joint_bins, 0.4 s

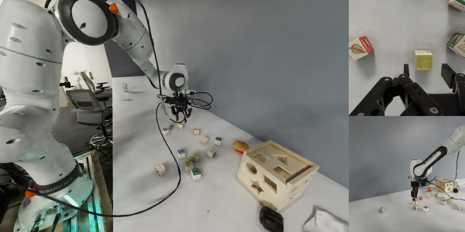R joints -9 25 16 -111 -11 134 -12, 617 66 56, 0 -1 -100, -44 90 0, 55. Camera 163 -496 450, 52 73 -45, 81 -59 -4

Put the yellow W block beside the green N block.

128 133 128 127 125 133 130 161
